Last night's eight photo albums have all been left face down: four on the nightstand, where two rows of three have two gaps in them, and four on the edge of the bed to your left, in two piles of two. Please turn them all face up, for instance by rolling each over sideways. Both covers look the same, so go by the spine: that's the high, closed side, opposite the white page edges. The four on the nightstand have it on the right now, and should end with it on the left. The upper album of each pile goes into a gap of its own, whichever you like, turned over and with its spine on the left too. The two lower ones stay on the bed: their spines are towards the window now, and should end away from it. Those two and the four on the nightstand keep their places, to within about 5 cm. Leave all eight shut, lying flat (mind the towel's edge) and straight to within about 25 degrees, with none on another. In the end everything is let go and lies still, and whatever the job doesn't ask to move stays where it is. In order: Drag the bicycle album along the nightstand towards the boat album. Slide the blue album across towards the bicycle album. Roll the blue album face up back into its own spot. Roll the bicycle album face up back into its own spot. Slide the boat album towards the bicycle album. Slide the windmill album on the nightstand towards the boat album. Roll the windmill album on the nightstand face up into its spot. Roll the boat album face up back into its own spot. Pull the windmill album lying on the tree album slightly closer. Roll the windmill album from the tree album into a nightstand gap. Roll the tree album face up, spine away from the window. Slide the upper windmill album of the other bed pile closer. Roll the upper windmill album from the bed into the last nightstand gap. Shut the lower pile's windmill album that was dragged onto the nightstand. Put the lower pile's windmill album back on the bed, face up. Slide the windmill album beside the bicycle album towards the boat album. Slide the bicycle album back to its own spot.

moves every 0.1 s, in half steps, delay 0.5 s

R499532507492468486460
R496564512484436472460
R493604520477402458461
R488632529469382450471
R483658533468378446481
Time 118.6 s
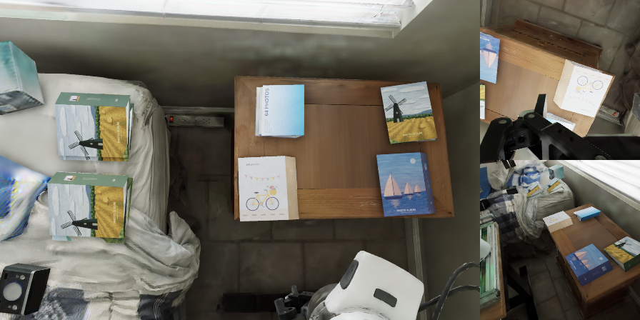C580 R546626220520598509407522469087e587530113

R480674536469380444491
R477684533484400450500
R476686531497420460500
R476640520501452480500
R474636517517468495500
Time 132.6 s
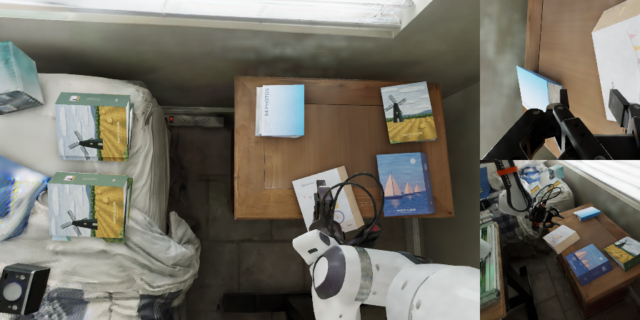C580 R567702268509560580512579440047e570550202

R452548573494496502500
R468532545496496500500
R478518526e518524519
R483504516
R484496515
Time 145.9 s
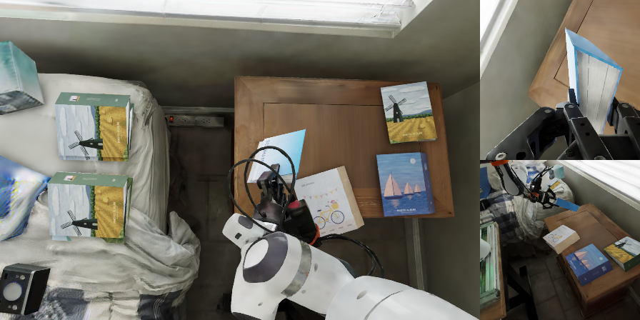C580 R541689273526554580553561442030e562546195

R503494568468442409490
R504506576463428396490
R504514585461418391490
R504526587463410390490
R506534586463406392490
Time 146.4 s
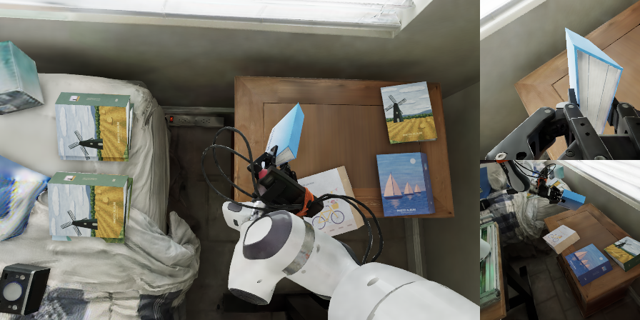C580 R541685284528552581588521457030e562547196

R507542583467402395490
R507548583470398398490
R510558584474400407490
R513568585477402415490
R513576575477424438490
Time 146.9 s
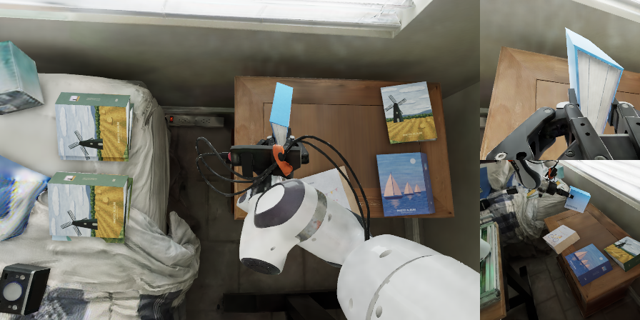C580 R543686297521555581588453509030e562550199

R511582566478446461490
R504564548484470481490e523568553
R498544533490484491490e522548539
R491526521494492496490
R485512510497494499490
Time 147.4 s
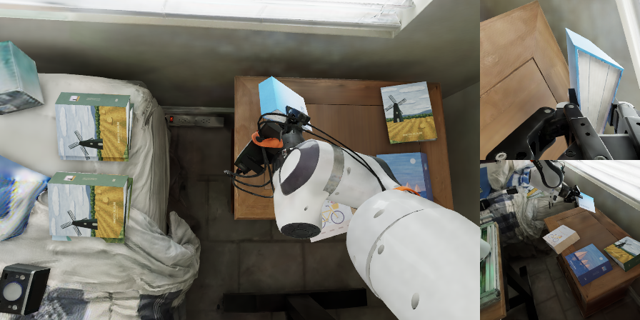C580 R548694310504562578528424558030e562559206

R483506507
R485504506
R491504506
R500504504
R503504503
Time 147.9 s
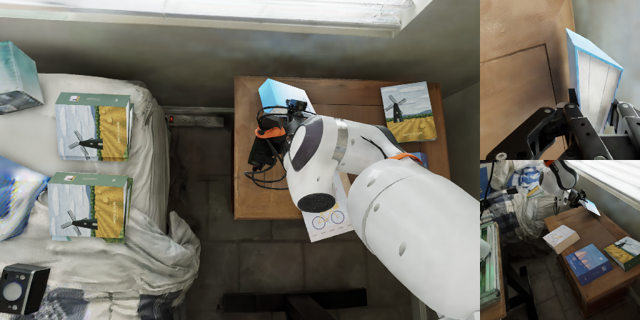C580 R550702315501567574514426566030e563567212

R503504501
R500502500
hold
hold
hold
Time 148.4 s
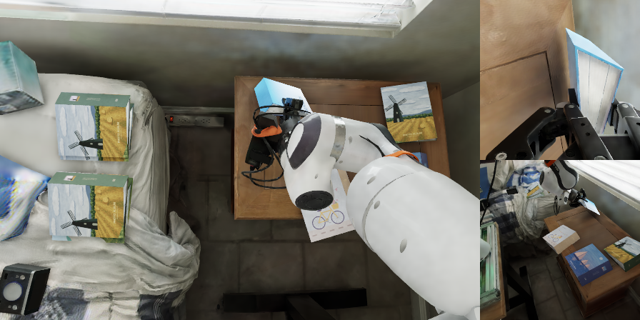C580 R548702316500567574513427567030e564568213

hold
hold
R503490507500500500532
R504484516500500500532
R505492507500500500532
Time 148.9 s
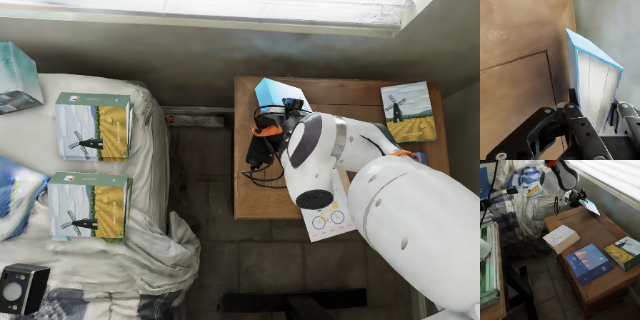C580 R548702316500567574513427567030e564568213

R509506494500500500524
R509530475500500500514
R507548458500500500505e516506509
R507564452e515512511
R507570452
R510564461
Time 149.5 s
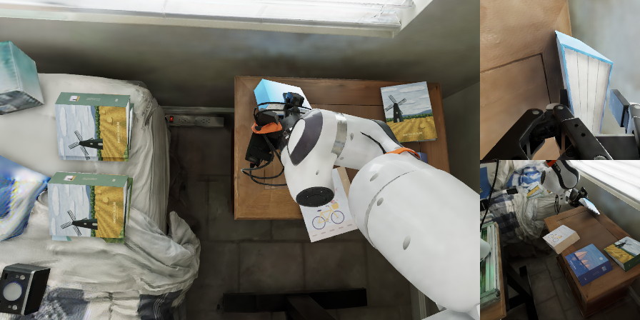C580 R548701318499567574513426566056e565568214

R507554469
R506534472
R504520468505504502500
R505504464505504502500e513482495
R505494457505504502500e516472491
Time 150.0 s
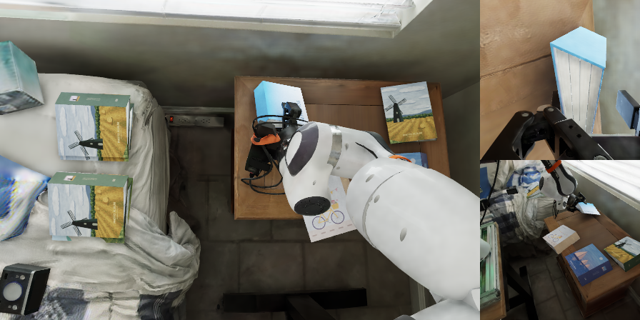C580 R548711311499569573512428568061e566571215

R506468450505504502500
R511442446505504502500
R511438457506502500500
R511444468506502500500
R512460476506502500500
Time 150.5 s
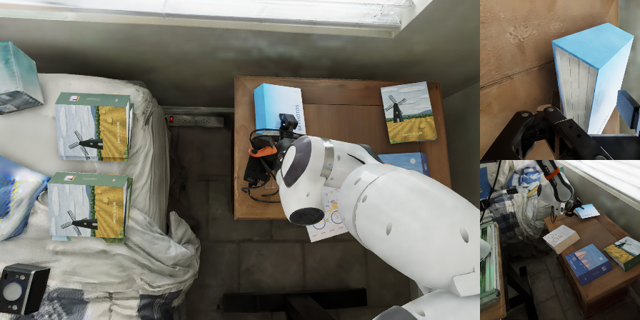C580 R548718306499569572512428568061e566572216

R513476480506502500500
R512484482
R511488485
R509490486
R506490489
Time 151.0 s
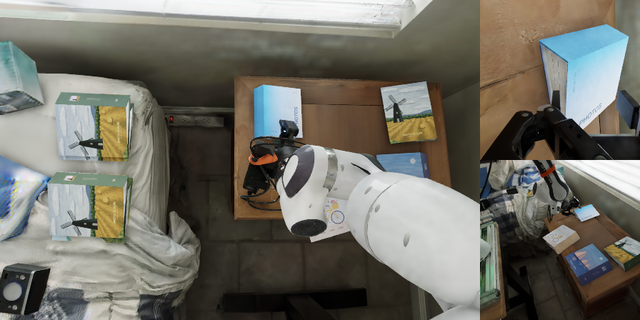C580 R547712301499569572513428568061e568567214

R504492494
R502494499
hold
R499502503
R499504503
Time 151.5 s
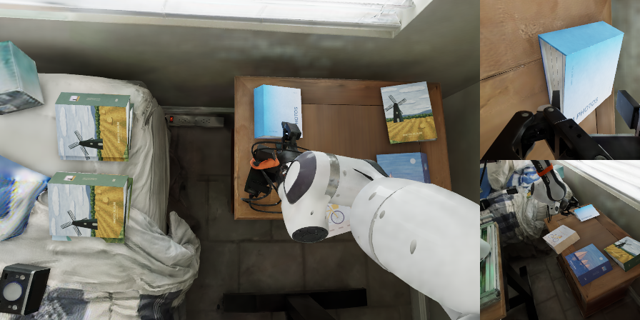C580 R549711299500567574512427567061e568565213

R498506501
R499506503
R511494485502532510526
R525482466506564521526
R540470439505596524524
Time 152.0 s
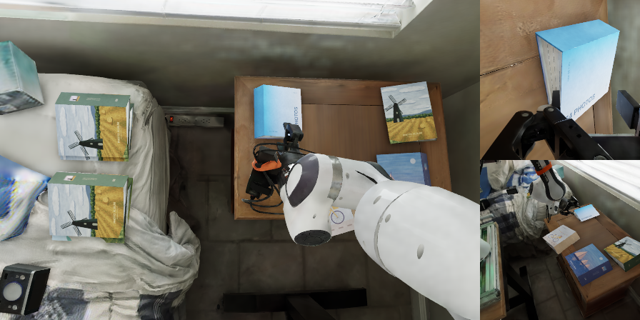C580 R549710299500567574513426566061e568564212

R548460416503612525515
R551454400496622527505
R552452393490626530500
R553456395488628535500
R555462401487630537500
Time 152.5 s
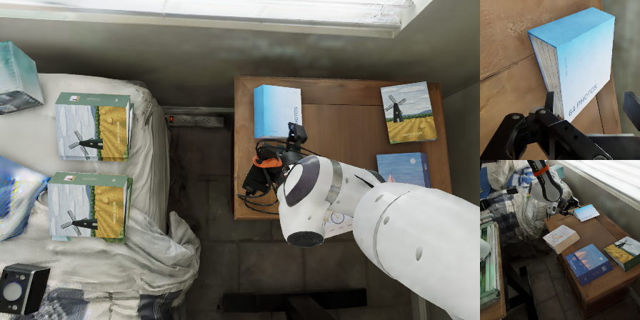C580 R552709297513566574535427559082e568562211

R552468408490630540500
R548474416494630543500
R542480423500632543500
R536482428504636542500
R527484433504638537500
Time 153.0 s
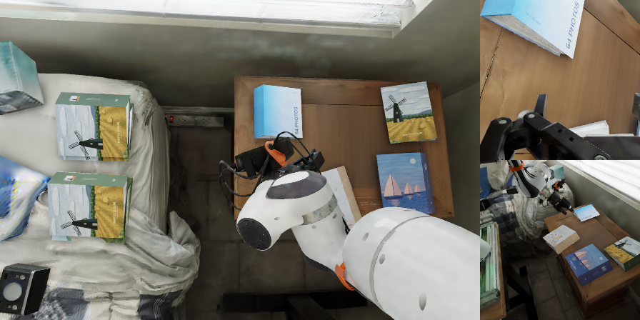C580 R560703279549575544581442510087e567554205

R518484437505638535500
R512486444504640531500
R508486445502640527500
R506486450501642523500
R506488455497642520500
